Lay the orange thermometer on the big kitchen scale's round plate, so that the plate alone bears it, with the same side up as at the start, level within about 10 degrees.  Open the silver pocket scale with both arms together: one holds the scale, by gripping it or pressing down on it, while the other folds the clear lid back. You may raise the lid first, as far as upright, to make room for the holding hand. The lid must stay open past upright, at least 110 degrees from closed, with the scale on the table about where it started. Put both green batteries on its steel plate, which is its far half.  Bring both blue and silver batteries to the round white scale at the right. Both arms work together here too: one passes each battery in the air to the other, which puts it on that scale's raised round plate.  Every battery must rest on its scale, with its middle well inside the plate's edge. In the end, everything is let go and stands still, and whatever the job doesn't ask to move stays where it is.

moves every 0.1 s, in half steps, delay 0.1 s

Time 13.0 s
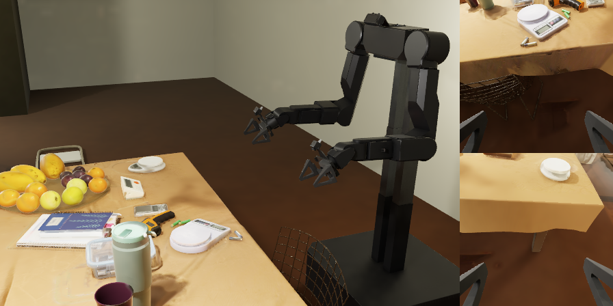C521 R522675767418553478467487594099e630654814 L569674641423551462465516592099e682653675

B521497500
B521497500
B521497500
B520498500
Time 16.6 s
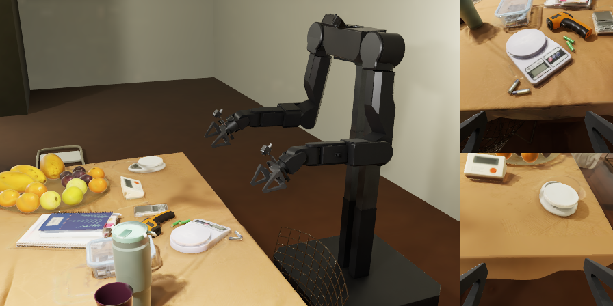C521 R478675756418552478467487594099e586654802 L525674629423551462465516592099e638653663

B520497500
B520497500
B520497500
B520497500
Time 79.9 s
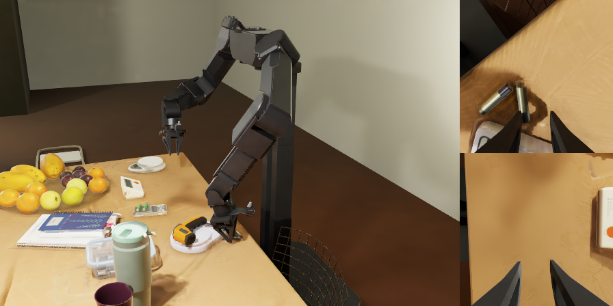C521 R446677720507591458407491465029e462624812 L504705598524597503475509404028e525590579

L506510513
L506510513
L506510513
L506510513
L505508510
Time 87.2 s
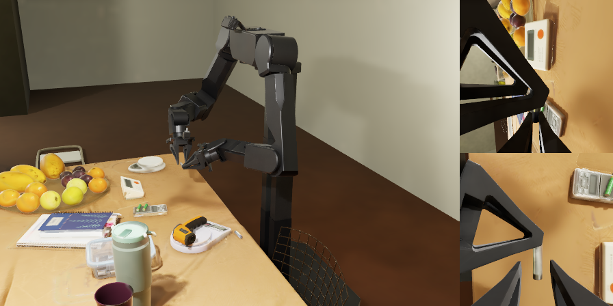C521 R457677692508590456407491465029e462638791 L457678686409540494539591516006e539646622

R494508498
R496504500
R496502500
R496504500
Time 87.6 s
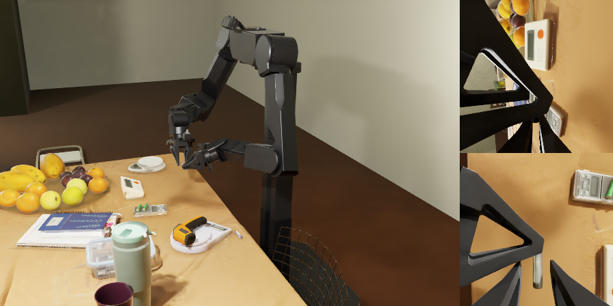C521 R457678692508590457407491465029e462638789 L457678686409540494539591516006e539646621

R497504501
R496504500
R497502501502500501477
R497500501502500501477
R498500499500500500489
hold
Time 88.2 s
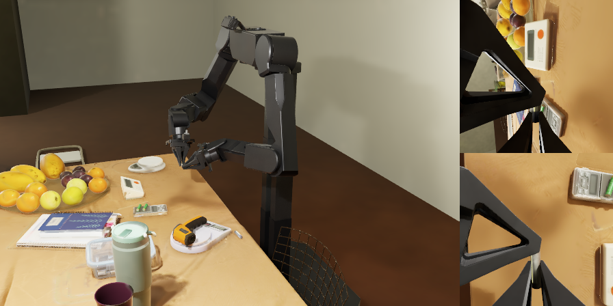C521 R456678692507590457406491466009e462638789 L457678686409540494539591516006e539646621

hold
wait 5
L499498502500500500522
L499498502500500500522
L499498502500500500515
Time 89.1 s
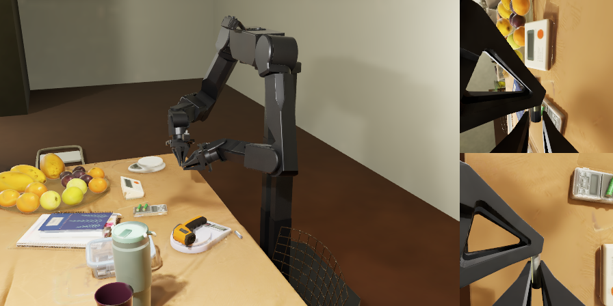C521 R456679692507590457407491465009e462638789 L457678686409540494539591516025e539646621

hold
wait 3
R500498506 L502498494
R497498514 L506498485
R489500530 L512498466
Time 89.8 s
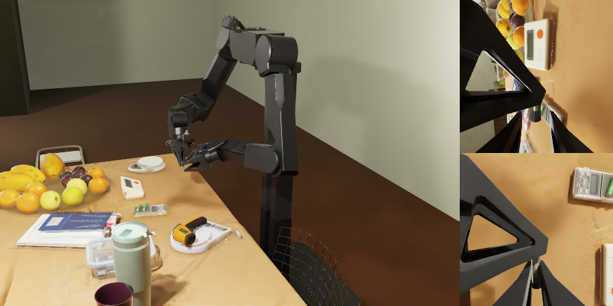C521 R456679692508590457407491465009e462638790 L457678686409541494539591515027e540645620

R483500545 L517498449
R471502566 L529498434502500494500
R463498572 L539500429505500491500
R451504580 L553502415511498481500
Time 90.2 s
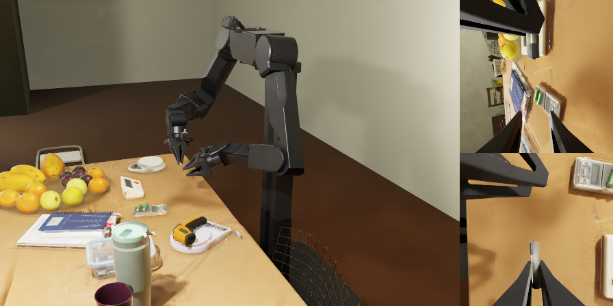C521 R452679700508590457407491464009e461634797 L462679674410543494542589516027e544638611

R445508586503502499500 L564510406517498466500
R429516602505504498500 L570502396518500464500
R415520609507506498500 L570500391518498464500
R402516615508508501500 L572504390518498462505
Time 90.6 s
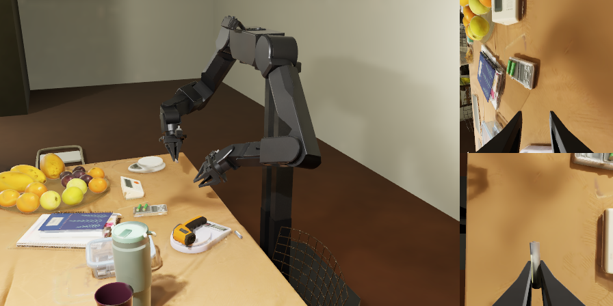C521 R445682716513589456408495462009e459626807 L476684654427568501565570529027e553622595

R398512614508508503500 L572506392518498462505
R406514610506508500500 L569506387516498463500e535388445
R409512607506508500500 L566506386516498463500e529394455
R416510601506508500500 L559510385515496465500
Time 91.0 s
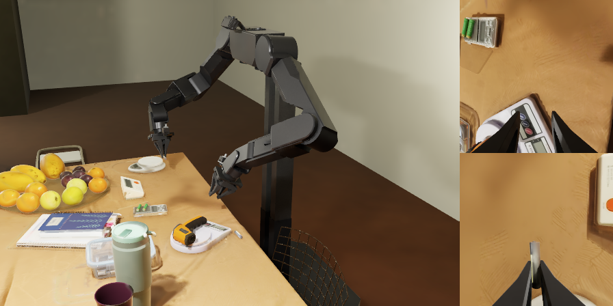C521 R430685734515589458408497462009e457617814 L491686635449585515582542539031e560602583

R421508594506508500500 L562520382511496464500
R427506588506506502500 L553518390510496467500
R432502580504506501500 L543514394508496471500
R441500574504506500500 L540514404507494475500
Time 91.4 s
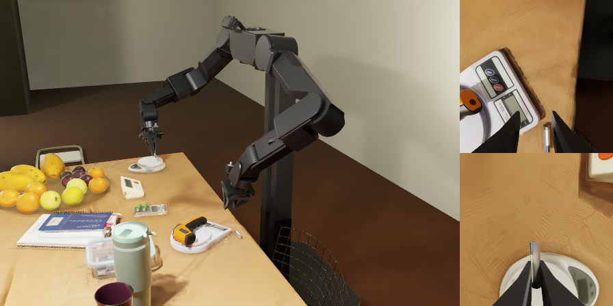C521 R419688748515590458407499463009e454612816 L505690618473592527590514542031e561589579

R447502570504506500500 L534512412506494479500
R460506562504504500500 L529522432504496482500
R468508558506504500500 L518530445502494488500
R478512543506504500500 L511536470501496492500
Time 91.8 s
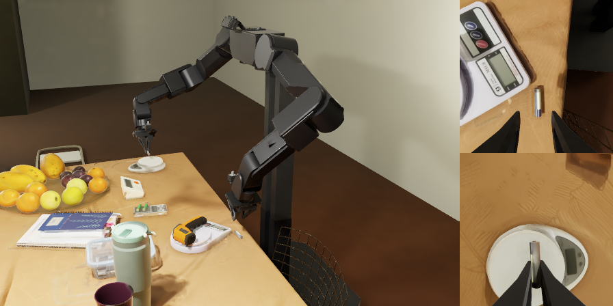C521 R411689757516590459407500464009e451608816 L511693605483594531590501545031e561586578

R485516531 L503540491
R491516520 L497532503
R495512513 L497522501
R493504508e492490499 L500512496
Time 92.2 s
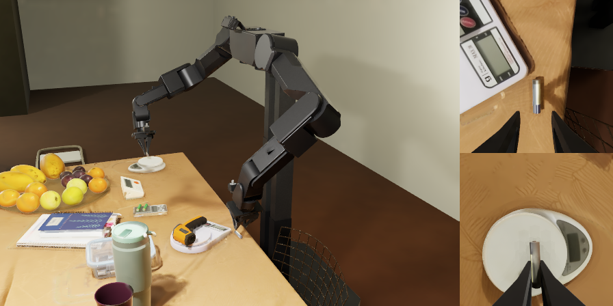C521 R410692761515590460406501465009e450607815 L511699604485594531589499545031e559590578

R495498502e492488499 L499506497
R496496505 L497504501
R495496509 L497504503
R495496509 L497504503
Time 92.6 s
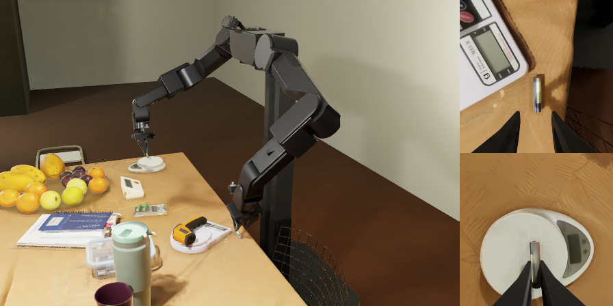C521 R410693760515590460406501465009e449607815 L511699604485594531589499545031e559590579

R495494509 L497502501
R495496509
R497496509
R497498508
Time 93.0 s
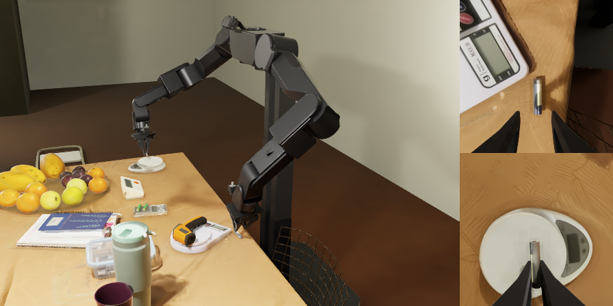C521 R410693760515591460406500465009e449607815 L511700604485594531589500545031e559591579

R499498504
hold
hold
R501504503 L502506501
R503510503 L501514503499498502500
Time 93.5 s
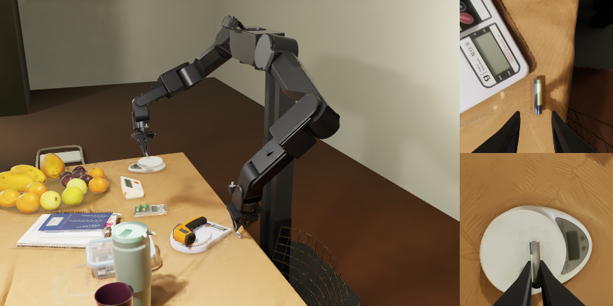C521 R409692760515591460406500465009e449606815 L511700604485594531589500545031e559591579

R504516506 L502520505
R504520506 L506524507
R506520502 L506522502
R508518496 L506520502
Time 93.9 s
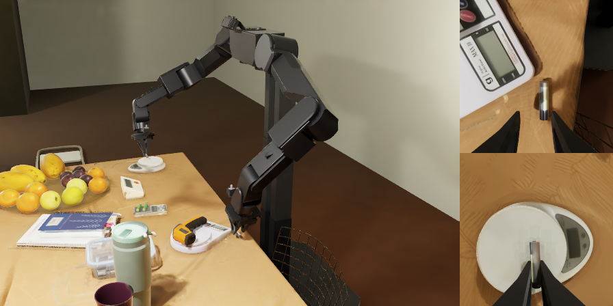C521 R409694762514591461406499466009e449606815 L510703604483594530589502546031e558593579

R507518494 L506516502
R508518490 L506516502
R509518488 L506514502
R510516484 L506514502
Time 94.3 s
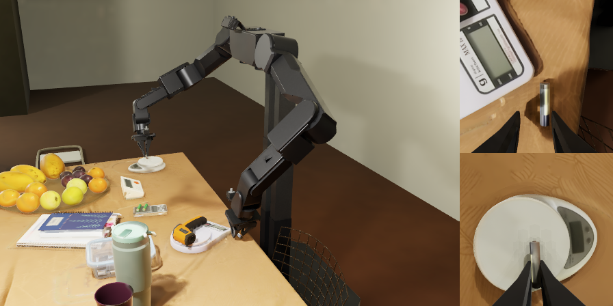C521 R409696763514591461406500466009e449607814 L510706604483594530589502546031e557595580

R509512486 L506508502
R509510486 L505504504
R509510486 L506502502
R509508486 L506502502
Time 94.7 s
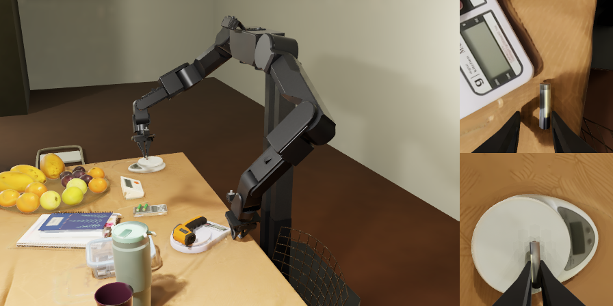C521 R409697763514591461406500466009e449607814 L510707604483594530589502546031e557596580

R509508486 L506502502
R509508488 L505502504
R506506496 L505502504
R504504500 L505502504
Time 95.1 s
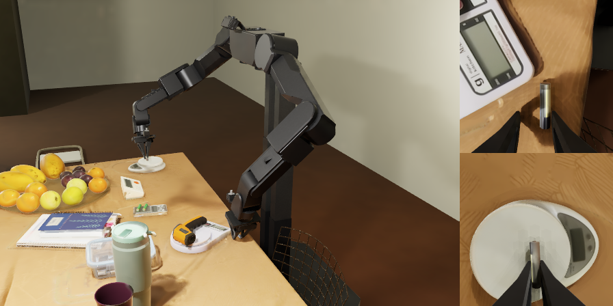C521 R409697761514591460406500465009e448608813 L510707604483594530589502546031e557596580

L503500503
hold
hold
R502500501498500499512 L501500503501500498475
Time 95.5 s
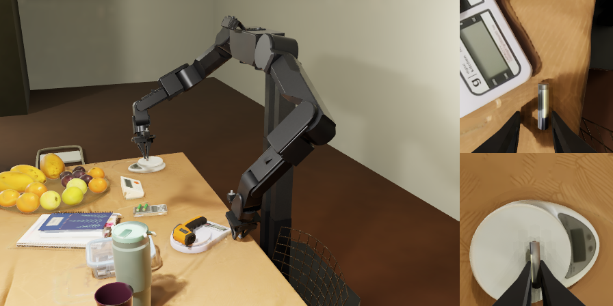C521 R409697761514591460406500465009e448608813 L510707604483594530589502546031e557596580

R502500501498500499512 L502500501501500498475
R503502503501500498509 L498500499500500500487
R501502503 L497494497
L496494499
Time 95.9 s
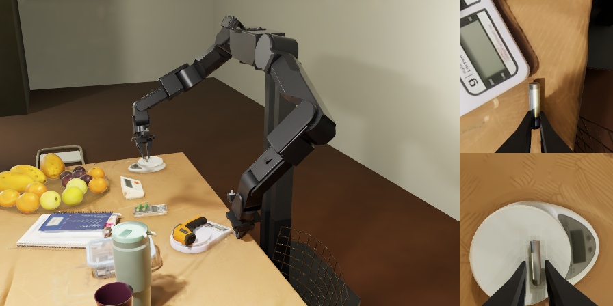C521 R409698761515590460406500466019e448608813 L510707604484594531589501545008e557596580

L496494499
R499490497 L496484499
R499484497 L497476497
R497470497 L496454499
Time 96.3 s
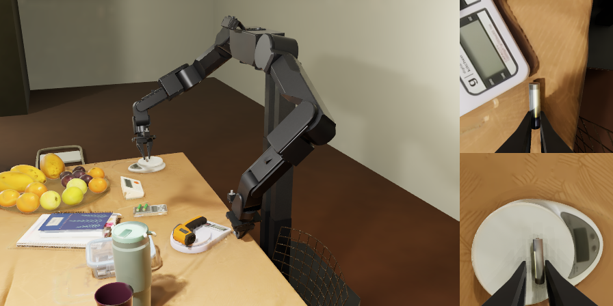C521 R410698762515591461406501466019e448608813 L511706605484594531589500546008e558595580

R497456497 L498438495
R501448481496500505500 L484420509497502508500
R512450474498500506500 L471412526495502513500
R533462450496498505500 L450424571493506525500
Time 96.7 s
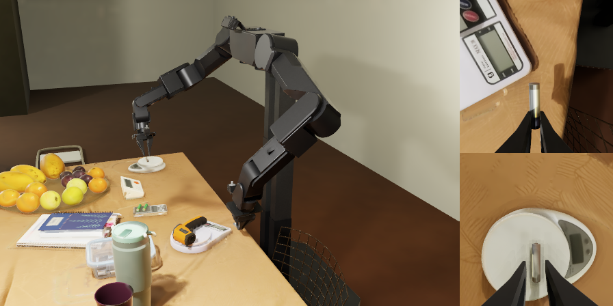C521 R411691758515591461406501466019e450608815 L509694605481594527588504547008e560589578

R549474437496498505500 L439442601488508534500
R558474423494496504505 L431452636490512539500
R564472406492496504505 L425456651492512540500
R568470391492496505505 L420460654493510542500
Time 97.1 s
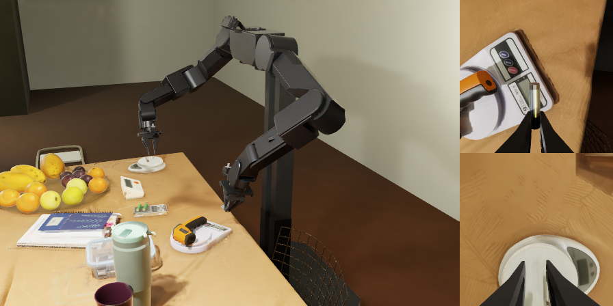C521 R421688747512592463406499467023e455612816 L496687622459590513585532541008e561592580

R574468391490494505500 L424462649493510542500
R575468395490494503500 L430468645493510538500
R574468397492496504500 L429472640493508538500e482624566
R577470394492494504500 L425474639492508540500e477626579
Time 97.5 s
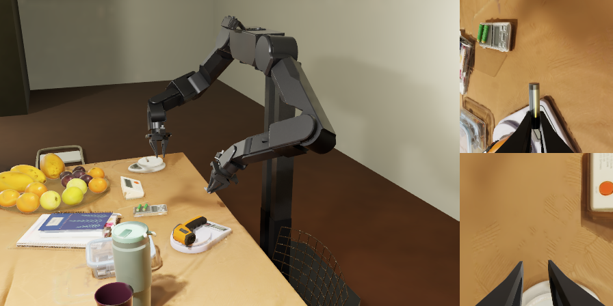C521 R431684728508592461405495468025e457620811 L480681647435576506574561529008e557613589

R588472394493492502500 L427476635494504540500
R584474399493494502505 L426480626492506540500
R582472404491494501505 L431494619489506536500
R570476421494494500500 L440506599489504530500
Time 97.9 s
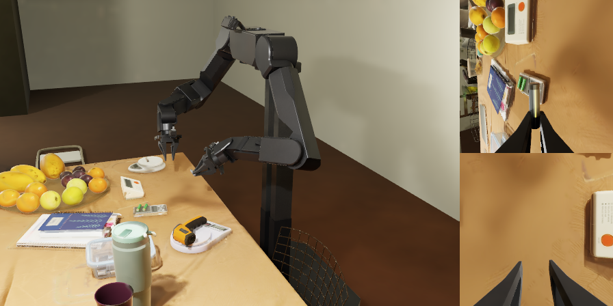C521 R444680709506591460406492467029e458628803 L466676673415553504553582521008e551635606

R560478435494494500500 L445510586491502524500
R540484455494496498500 L458510551489500519500
R533488469 L469512531491500512500
R519494488e512512492 L484508509494500504500
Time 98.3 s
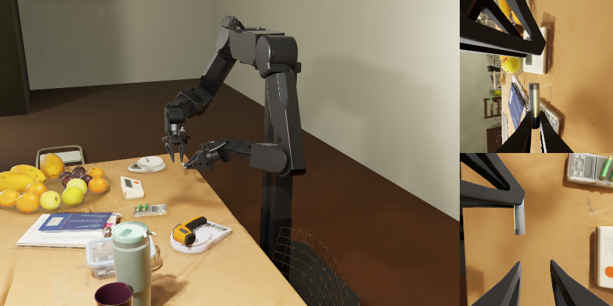C521 R452678699507590458407491466029e459633796 L459677687409540503540590517008e544645619

R515494495e511510498 L489506496
R510494497 L491498495
R501490498 L491498495
R499488497 L491496495
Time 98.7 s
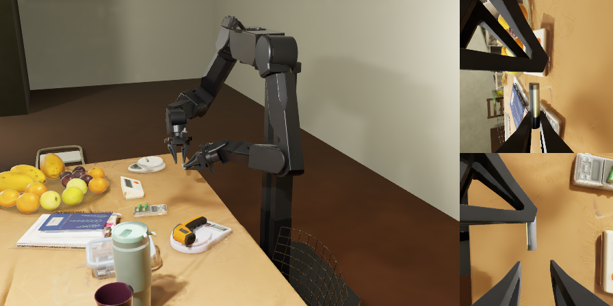C521 R454678699508591458407492465029e460634795 L458678687409540503540590516008e543645620

R499490497 L491496495
R501492498 L495498496
R503496499
hold
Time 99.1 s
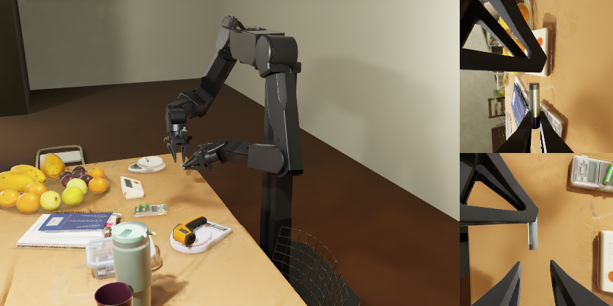C521 R453677699508590457407491465029e461635795 L457678687408540503540590515008e543645620

hold
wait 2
R503500491499500502500
R508502479
R514506469
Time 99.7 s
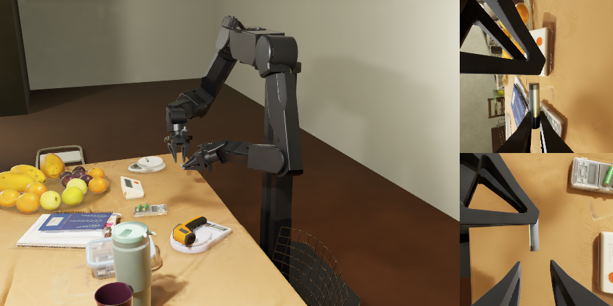C521 R454677697507590457407491465029e461636794 L458678687408540502540590516008e543645620

R517510466
R513516475
R511520487
R504520500507502498500
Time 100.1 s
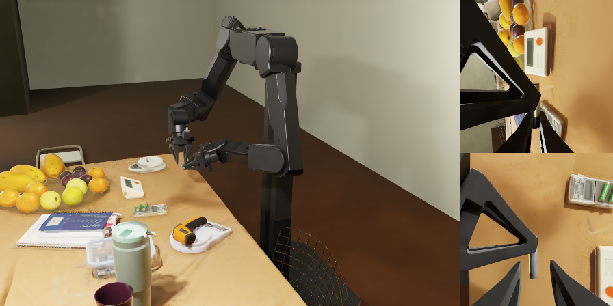C521 R456676691507589455407489465029e462638790 L457678687408540502540590516008e543645620

R502516505506502500500
R503514503
R505514504
R505512504
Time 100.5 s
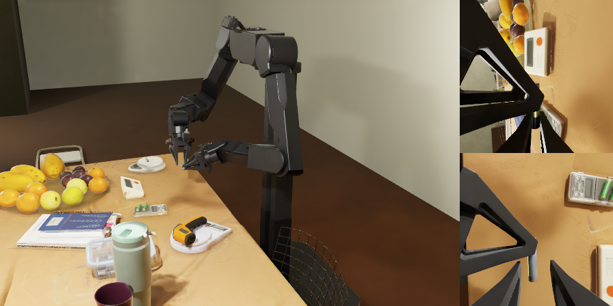C521 R456677691506589456406489466029e462638789 L457678687408540502540590516008e543645620

R505512504
R503510503503498499476
R499506502503500499476
R497504501503500499489
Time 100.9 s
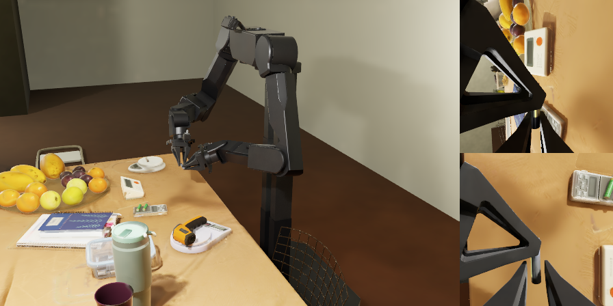C521 R456678691507590457406490466009e462638789 L458678687408540502540590516008e543645620

hold
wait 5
L498496499
hold
L498498499499500502520
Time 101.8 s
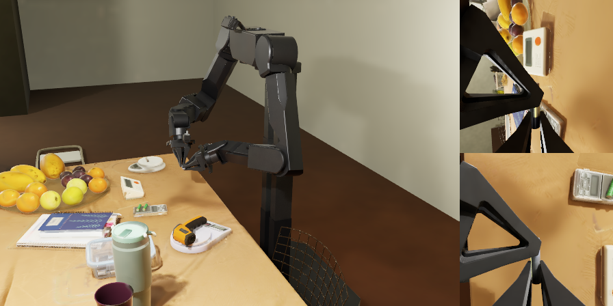C521 R457679691507590457406491466009e462639789 L458679687409540503540590515008e543645620

L499498502499500502520
R498496499 L499498502500500500514
R497490497
R497490497
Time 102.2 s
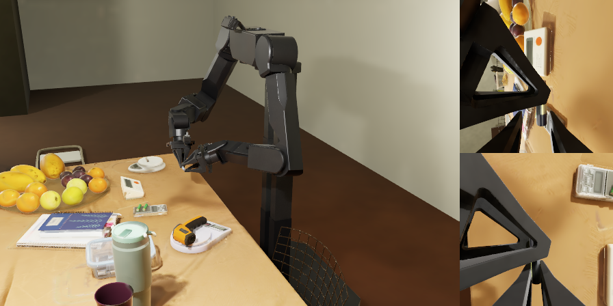C521 R457680692508591459407492465009e462638789 L458678687408540502540590515027e543645620

R499490497
R499492497
R496492505 L501500496
R493494514 L503500492
R485496535 L506500485
R474498554 L508500477
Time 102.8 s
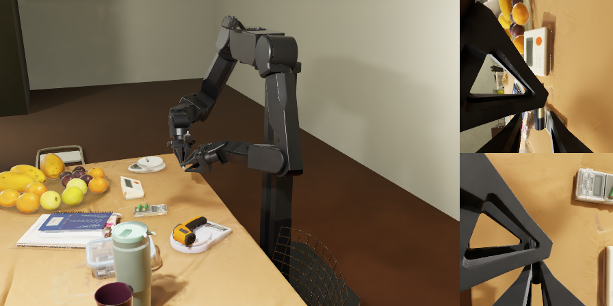C521 R457679693509590457407492464009e461637791 L458678686408540503540590515027e543645619

R462504573 L514500467
R460508581 L516500461
R447512598503504499500 L520496456
R440520610504504495500 L522494451
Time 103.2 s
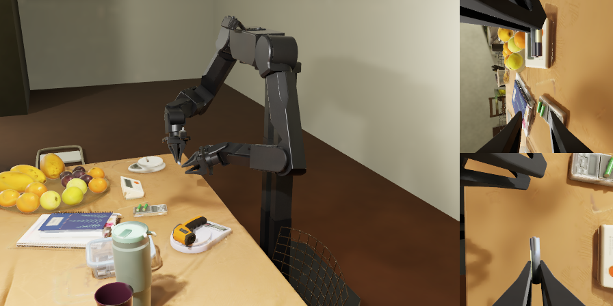C521 R450679706509589455408490463009e460630802 L459678679408539502539591515027e545641614

R428528627508506495500 L530486447
R419532634510508495500 L536482449
R412530634509508499500 L534480459
R409526633509508499500 L529480468
